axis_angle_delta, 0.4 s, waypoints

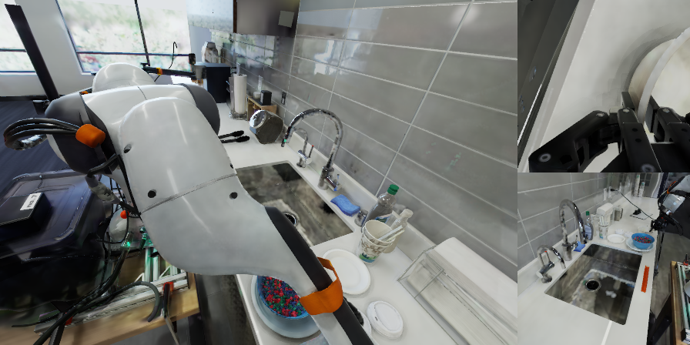R 295 -619 31, 41 20 -89, 80 38 46, 16. Camera 123 -609 634, 33 75 -57, 93 -36 7

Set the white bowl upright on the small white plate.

position: -0.1 0.1 0.1; rotation: 0.42 -0.91 0.01 7.5; gripper: 1.1
